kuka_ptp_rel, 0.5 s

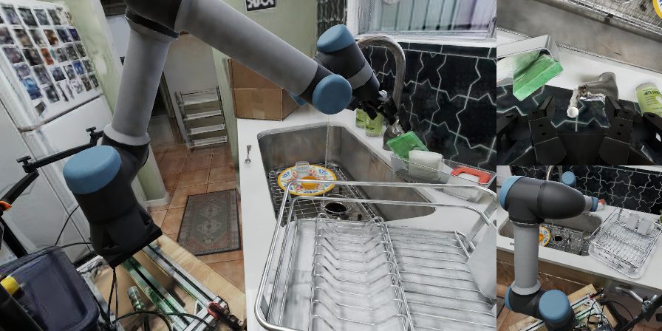R joints -225 -59 96 -162 -81 166, 658 -411 413, 51 -30 -81, 47 88 -2, 59. Camera -121 -622 692, 62 63 -47, 66 -74 -13

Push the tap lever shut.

PTP_REL {A1 -0.11, A2 -0.05, A3 -0.10, A4 0.28, A5 0.35, A6 -0.36}
GRIP(59.2)
